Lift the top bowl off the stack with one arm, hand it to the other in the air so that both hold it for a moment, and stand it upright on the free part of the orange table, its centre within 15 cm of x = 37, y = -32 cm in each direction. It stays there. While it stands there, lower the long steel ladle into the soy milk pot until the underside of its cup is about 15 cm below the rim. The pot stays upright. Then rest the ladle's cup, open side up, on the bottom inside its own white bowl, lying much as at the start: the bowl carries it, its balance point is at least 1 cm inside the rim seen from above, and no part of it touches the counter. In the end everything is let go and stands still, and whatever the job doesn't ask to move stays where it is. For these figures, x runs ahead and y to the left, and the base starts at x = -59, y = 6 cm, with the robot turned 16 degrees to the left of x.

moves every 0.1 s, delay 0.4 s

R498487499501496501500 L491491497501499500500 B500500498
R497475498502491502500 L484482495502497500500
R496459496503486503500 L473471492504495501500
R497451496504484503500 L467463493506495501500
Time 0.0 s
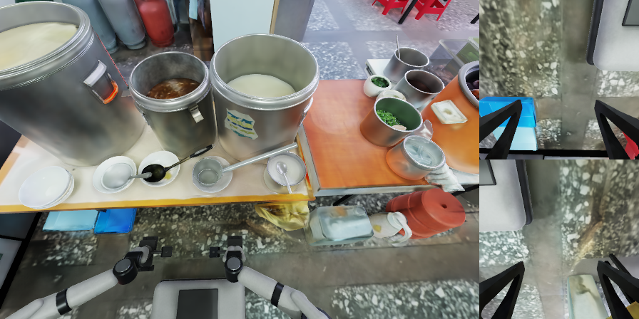C560 R503756269503600502498498600089e557667216 L407754266498600502505502400089e357667208

R497446497505483502500e494457460 L463460491506495501500e507456448
R498446497505484502500e491461459 L461460492506494502500e512461445
R497445497505484503500 L461459493506493502500
R498444499506484503500 L460456495507493502500
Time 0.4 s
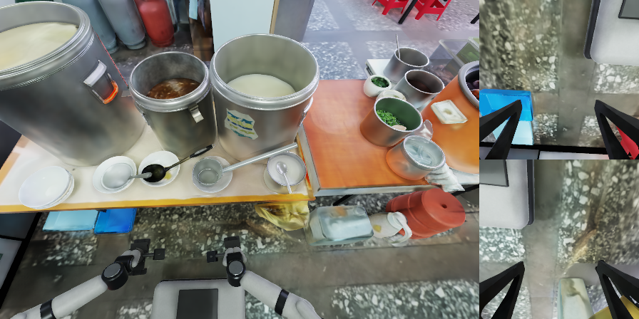C560 R499746267497600504483496598089e558660209 L400747262497600503510504401089e356659199

R496447494504483503500 L462460489505494501500
R495448493503483503500 L463461488505494501500
R496448495504484503500 L464460489505494501500
R497448496504484503500 L462460489505494501500
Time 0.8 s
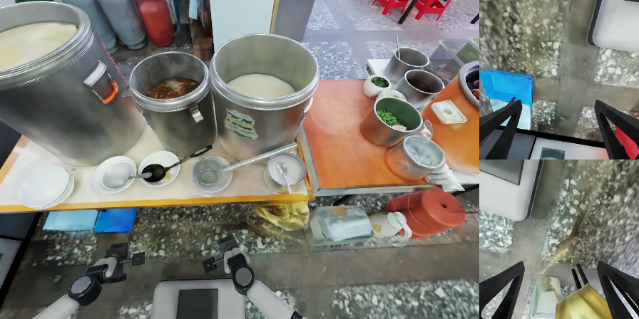C560 R496725265490599509459488590089e556647195 L386732258495599510517511402089e361646178

R497448495504484503500 L461460489505494501500e514508461
R496448495504484503500 L461461488505493501500e512512465
R495448495504484503500 L464459489506494502500
R495448495504483504500 L462458491506495503500
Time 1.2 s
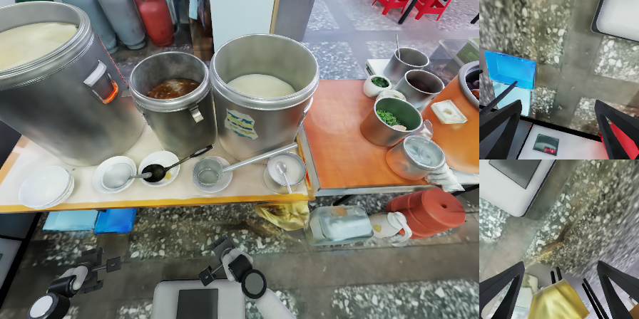C560 R492702262480598510436480574089e554641184 L370716252492598516525518405089e369642158

R493449494504482504500 L461460488505494502500
R493450494504482503500 L462461488504494501500
R492449494505482503500e495493509 L464461488504494501500
R492449494505483504500e494492513 L465462488505494501500
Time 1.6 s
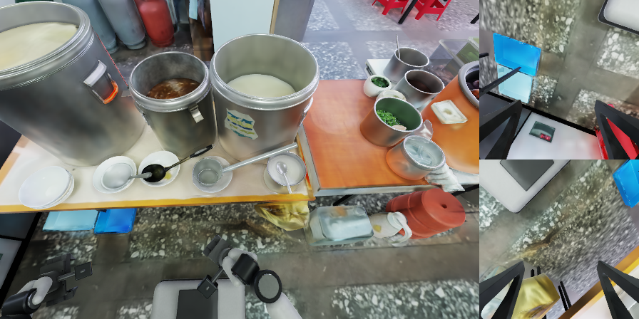C560 R490683260473596509423473558089e553639181 L358703247490597521533523408089e374644147

R491447494505482503500 L465462488505494501500
R490446493505481503500 L464462487504495500500
R493450495504482503500 L465462488504495500500
R491453495507484506500 L465462489505495501500
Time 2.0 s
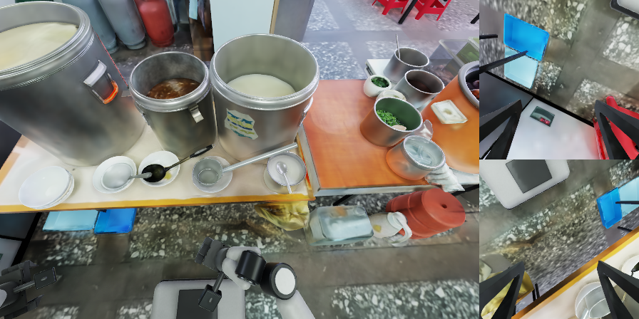C560 R487664258465593505413465536089e552637185 L342688241485596525540529413089e377645141

R495465495502489500500 L481474495503497501500
R495466495503492500500e473449490 L485475496503498501500
R500478497500494498500e477453493 L492485498
R496464495504492498500 L487481497501499501500
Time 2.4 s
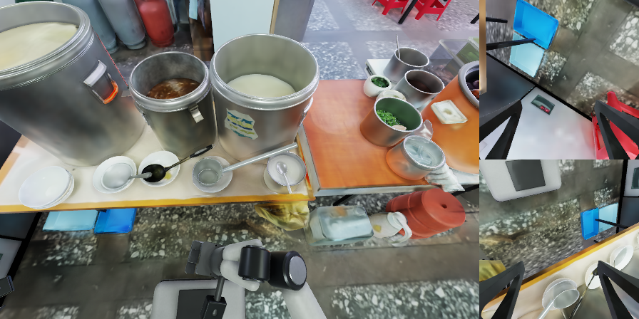C560 R483645256457590502410457511089e549632190 L328675235482594529546534418089e378644140

R494470494504493499500 L490486497
R500485499 L493488499
R503496501e500498499 L499496500
R503499501e500503499
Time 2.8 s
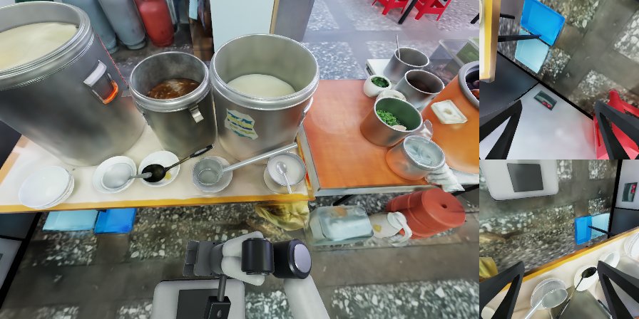C560 R482637255456590498410456501089e543619189 L323668233482593532548537421089e378636139

R503500501e500504499
R503499500
R502499499
hold
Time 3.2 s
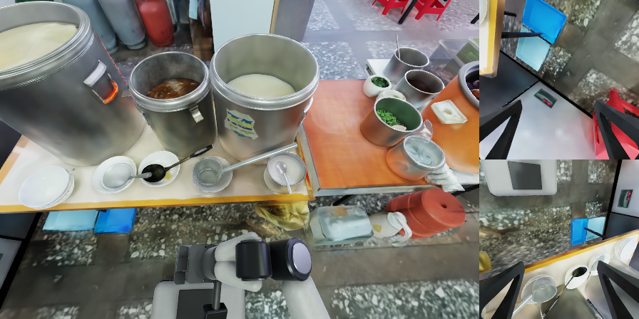C560 R480631253456590498410456496089e541612189 L321664232481593532549537421089e378630139

hold
hold
hold
hold
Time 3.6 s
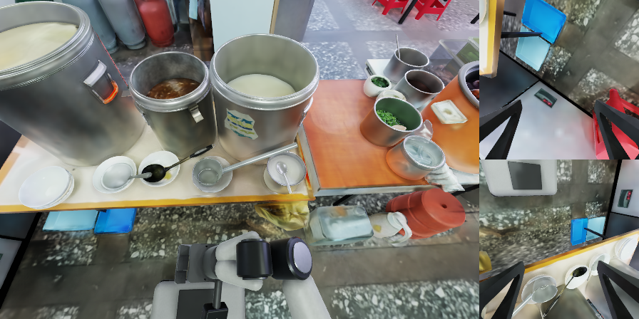C560 R481631254456590498410456497089e542612190 L321665232481593532549537421089e378630139

B505499500
B510498500
B514497500
B518496500
B519496500
B519496500
B519496500
B518496500
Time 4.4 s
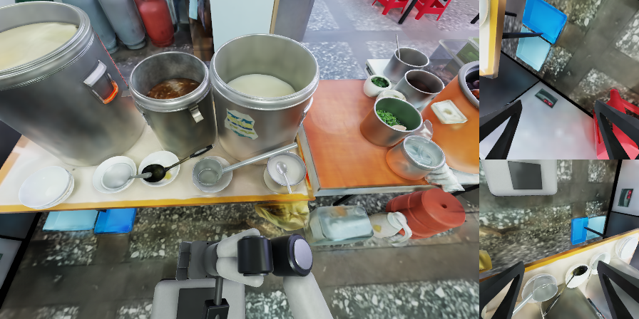C560 R481631256456590498410456497089e542612192 L321665235480593532549537421089e379630142

B518495500
B518495500
B519495500
B519496500
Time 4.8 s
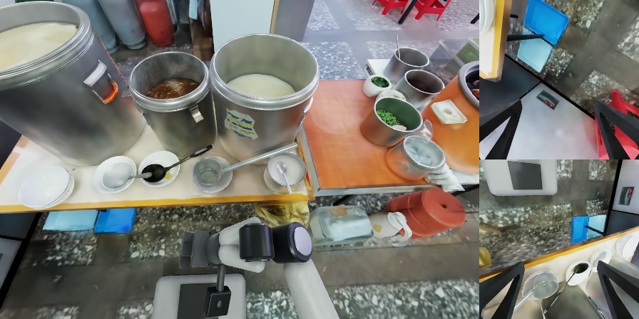C560 R482631261456590498410456497089e543612197 L321665240480593532549537421089e379630147

B519496500
B519496500
B519496500
B519496500
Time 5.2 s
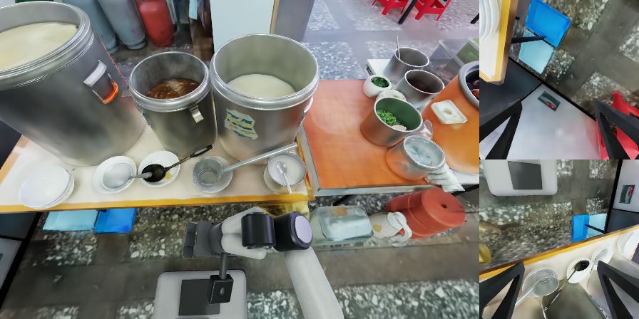C560 R483631265456590498410456497089e544612201 L322665244480593532549537421089e380630151

B518496500
B518496500
B518496500
B519496500
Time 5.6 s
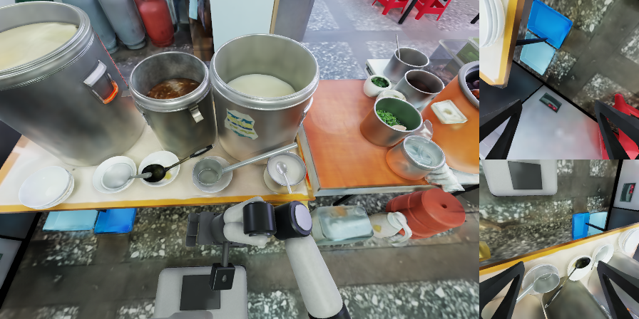C560 R484631270456590498410456497089e544612206 L323665249480593532549537421089e381630156

B519495500
B519495500
B519495500
B519496500
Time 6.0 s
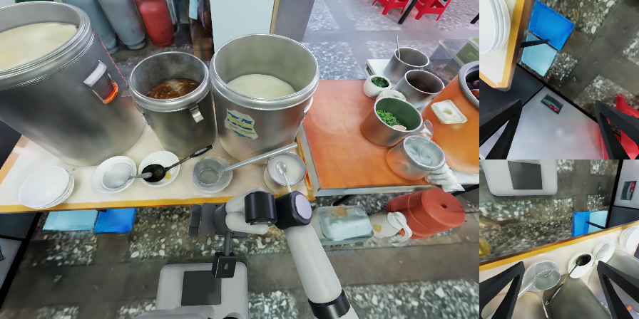C560 R484631275456590498410456497089e545612211 L324665254480593532549537421089e382630160

B518496500
B518496500
B518496500
B519496500
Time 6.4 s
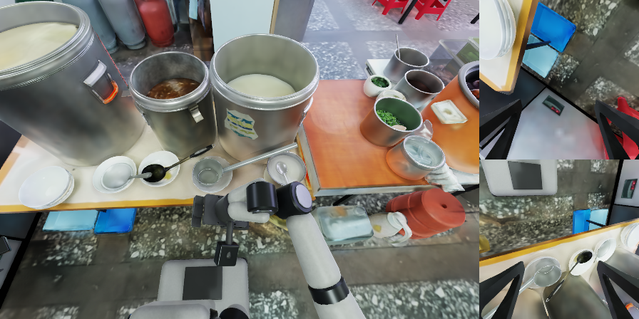C560 R485631280456590498410456497089e546612216 L325665259480593532549537421089e383630165

B519496500
B519496500
B519496500
B519496500
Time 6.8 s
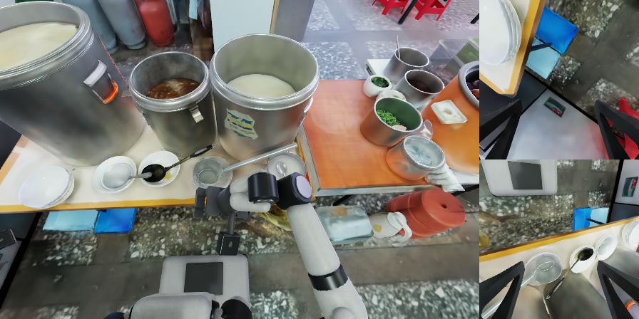C560 R486631285456590498410456497089e547612221 L326665264480593532549537421089e383630171

B519495500
B518495500
B518495500
B518496500
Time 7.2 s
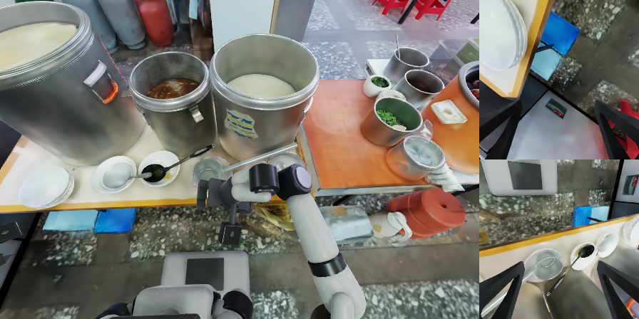C560 R487631290456590498410456497089e548612226 L326665269480593532549537421089e384630176

B519496500
B519496500
B519496500
B519496500
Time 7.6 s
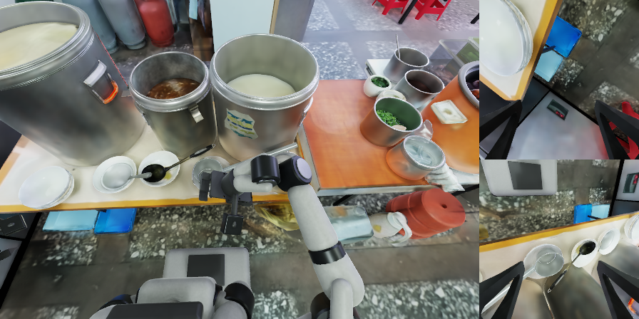C560 R488631295456590498410456497089e548612231 L327665274480593532549537421089e385630181

B519496500
B519496500
B518495500
B518495500
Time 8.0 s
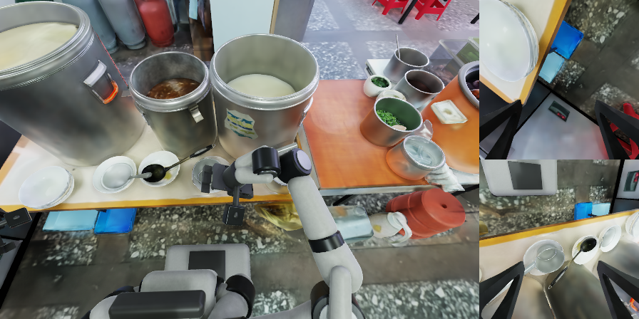C560 R489631300456590498410456497089e549612236 L328665279480593532549537421089e386630185

B518495500
B519496500
B519496500
B519496499
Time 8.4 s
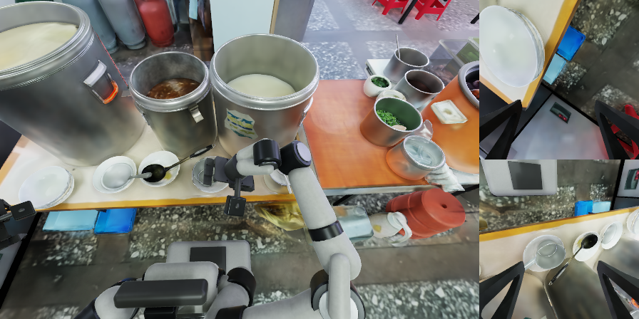C560 R489631304456590498410456497089e550612240 L329665283480593532549537421089e386630190

B519496500
B519496500
B519496500
B519496500
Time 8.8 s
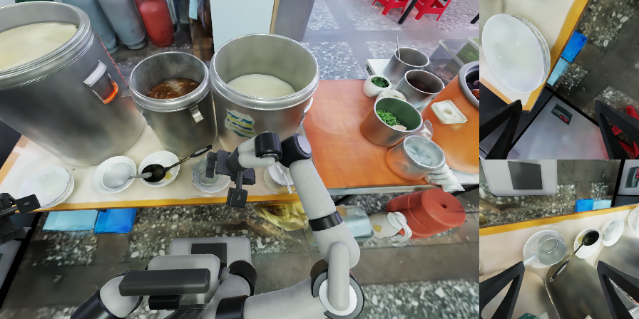C560 R490631310456590498410456497089e551612245 L330665289480593532549537421089e387630195

B514497500
B509497500
hold
hold
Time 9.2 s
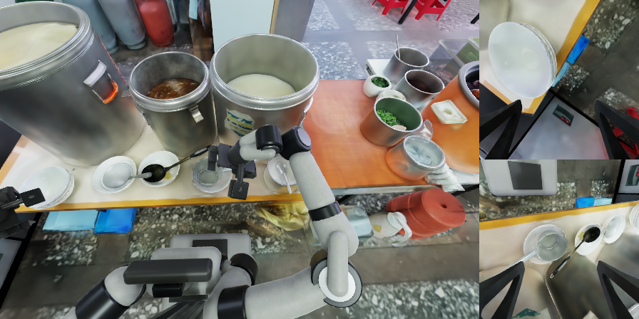C560 R491631314456590498410456497089e551612249 L330665293480593532549537421089e388630199

hold
hold
L497511505500499500472
L494522509500499500472
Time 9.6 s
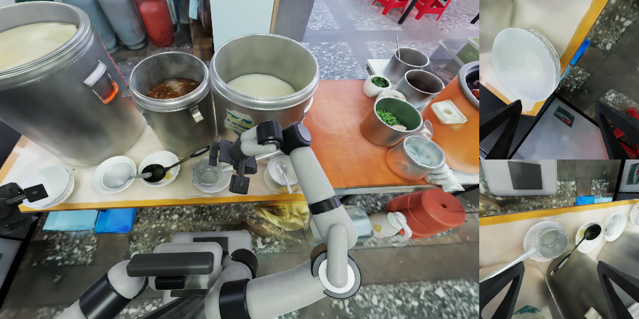C560 R491631317456590498410456497089e552612252 L331665296480593532549537421089e389630202

L493529511500499499460
L493523511500499500472
L495517509500499500484
L496514507500500500493
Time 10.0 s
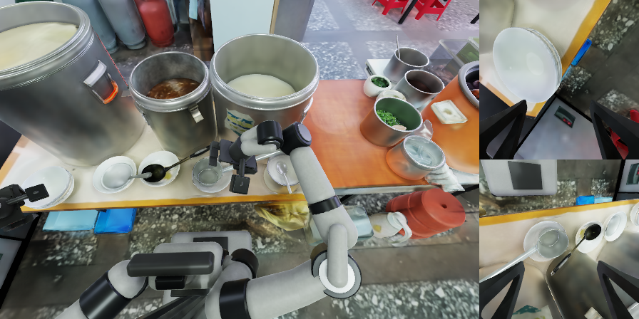C560 R491631317456590498410456497089e552612252 L330667297480593532549538421068e388630203

L496512505500499500494
L497510504
L499505504
L498504503
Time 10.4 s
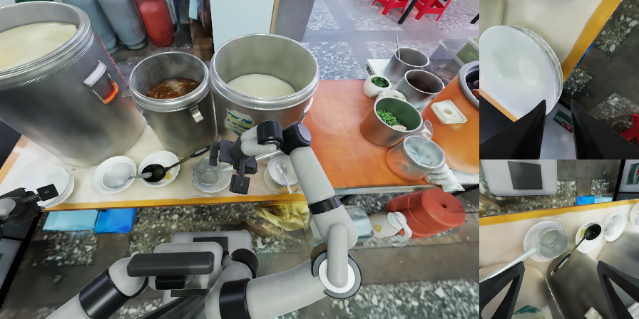C560 R491631317456590498410456497089e552612252 L328677300480593532550538422030e386629207

L498504502
L499506502
L499505502
L499505503
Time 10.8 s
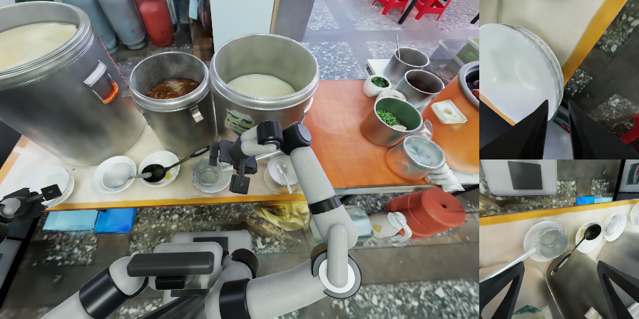C560 R491631317456590498410456497089e552612252 L326680302480593532550538422024e385628209

L499505503
L499503502
hold
hold
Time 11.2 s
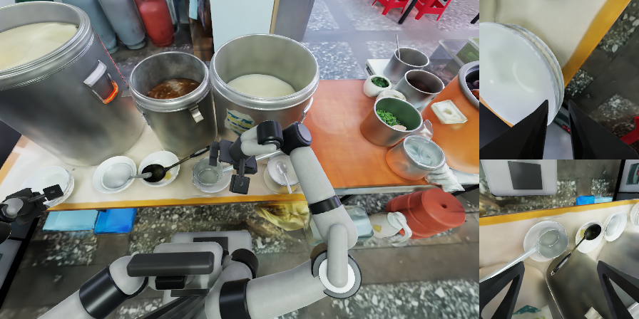C560 R491631317456590498410456497089e552612252 L326683302480593532550538422024e384628209

hold
hold
L501497501500500500494
L502495501500500500494
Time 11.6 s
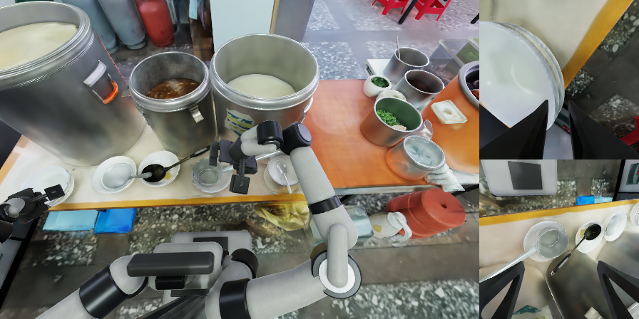C560 R491631317456590498410456497089e552612252 L326684303480593532550537422024e384628210

L502496501500500500487
L501497501501500500490
L501499502501500500495
L500501502
L500501502
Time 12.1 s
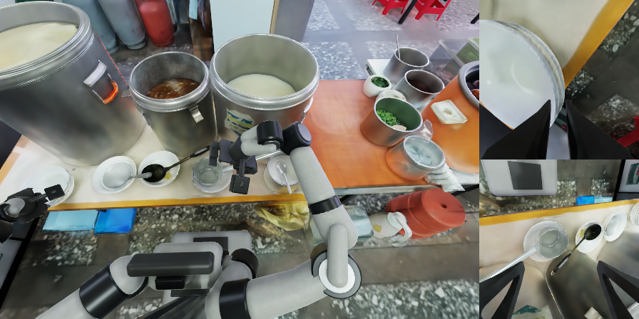C560 R491631317456590498410456497089e552612252 L325684303480593531550537422013e384628210

L502501501499501499495
L501500500499500499495
hold
hold
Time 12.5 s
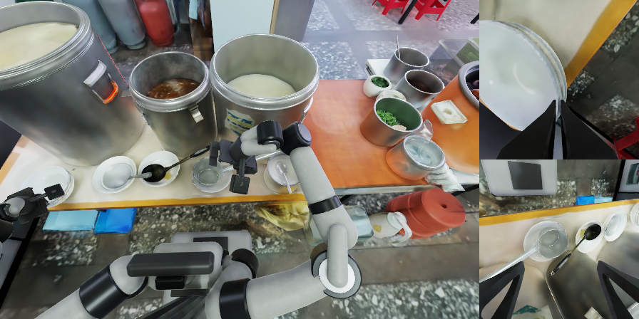C560 R491631317456590498410456497089e552612252 L325684303479592532550538422006e384628210

hold
hold
hold
hold
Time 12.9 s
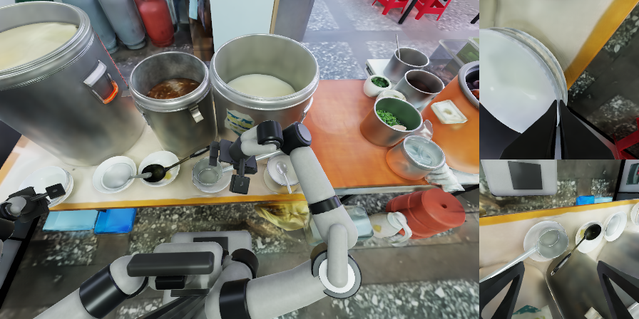C560 R491631317456590498410456497089e552612252 L326684304480592532550538422003e384628211

hold
L500486499
L500472498
L501459499501501501498
L502452500503502502498
L513452500504507502498
L525456500503511501498
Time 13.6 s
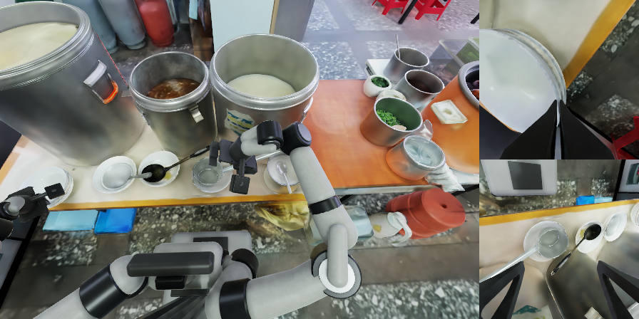C560 R491631317456590498410456497089e552612252 L326682303481594530550535421003e384628211

L533466500502514501498
L537473502503516501498
L533481501502514501498
L531480501503513501498
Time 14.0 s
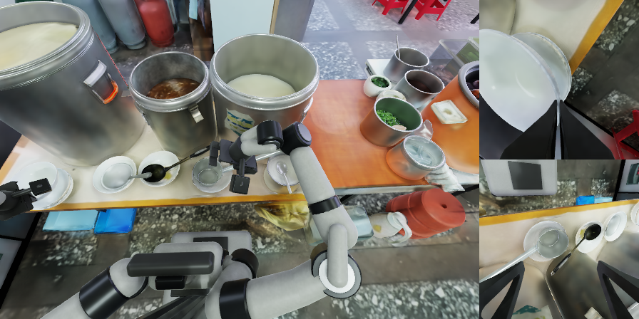C560 R491631317456590498410456497089e552612252 L330665301483594531546535418003e385628207

L534479501503515501498
L532480501503514501498
L532481501503514502498
L535482501503515502498e506497494
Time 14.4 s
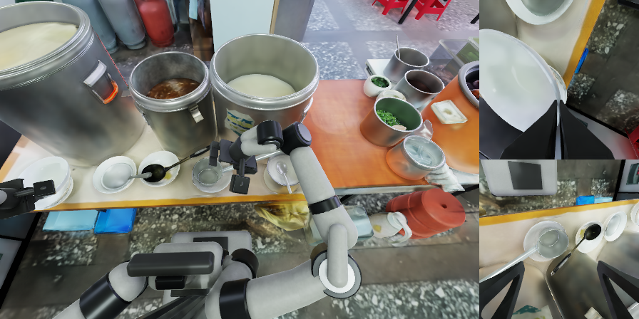C560 R491631317456590498410456497089e552612252 L343659302490593534530536411003e387630204

L533483501503514501498e506495495
L531486501502513501498
L534491500500514500498
L533489501501514501498
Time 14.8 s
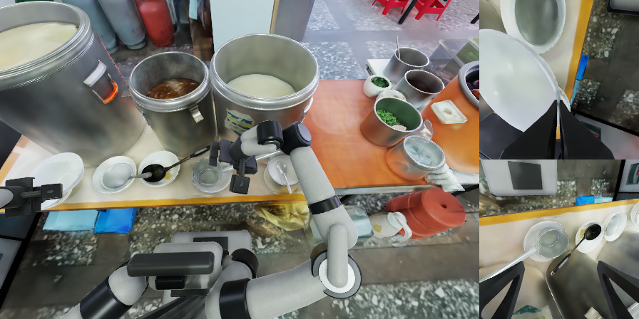C560 R491631317456590498410456497089e552612252 L354654302496593536514537408003e388631202

L533486502503514502498
L537488503503516501498
L534489503503515501498e502493500
L534490503502514501498e503492501
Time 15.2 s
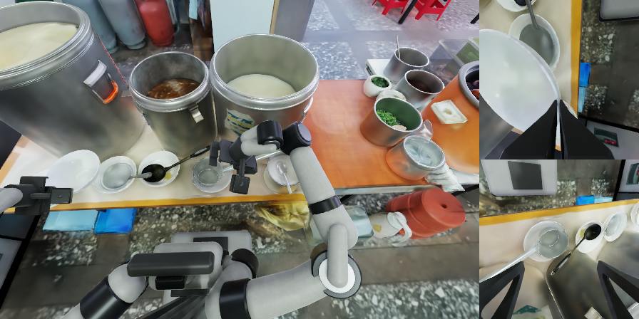C560 R491631317456590498410456497089e552612252 L368650302504593537497537407003e389631200

L536494502502515501498
L532496502502513500498
L533495503502514500498
L538495503502516501498
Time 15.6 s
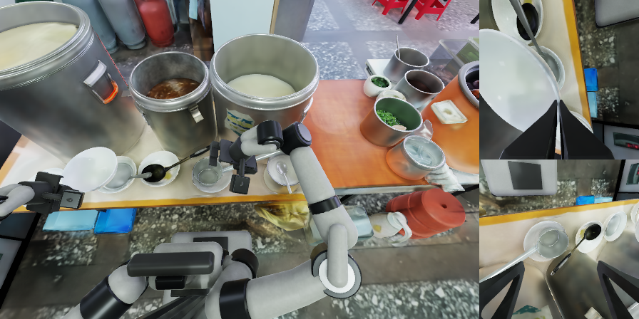C560 R491631317456590498410456497089e552612252 L379647303510593537480538410003e389630201

L535495503502515501498
L535495502502514501498
L537494502502516500498e496492509
L535494502503515500498e497492508
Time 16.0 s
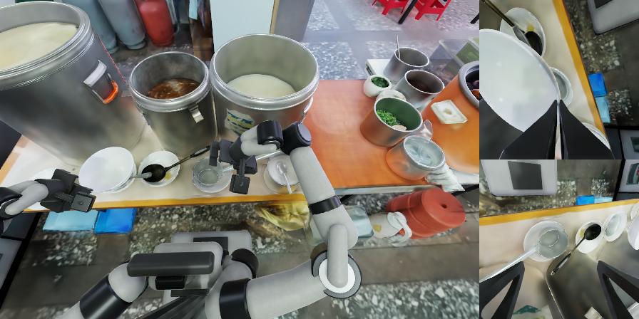C560 R491631317456590498410456497089e552612252 L391647304517592534466538414003e388629202

L534496504502514500498
L537498503501515500498
L536496502502515500498
L536496502502514500498
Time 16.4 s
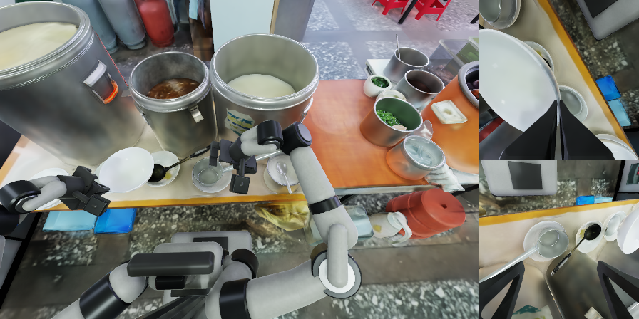C560 R491631317456590498410456497089e552612252 L405645306523592531448539424003e385627206

L539495502502516499498
L536496501502515499498
L535497501502514499498
L539496502502516500498
